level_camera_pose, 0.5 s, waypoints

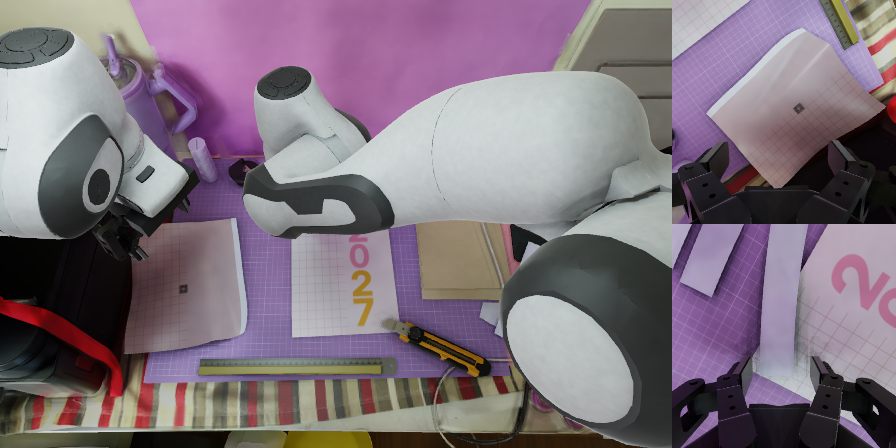R -56 725 409, 2 100 -1, 54 -2 -84, 52. L -252 581 301, 0 100 -1, -52 -1 -86, 85. Camera 757, 1 88 47, 100 -1 0
R486681352502600499554498416052 L437645325500600499448499414085

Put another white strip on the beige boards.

R485683352500600500554500416012 L437645325500600500448500415085
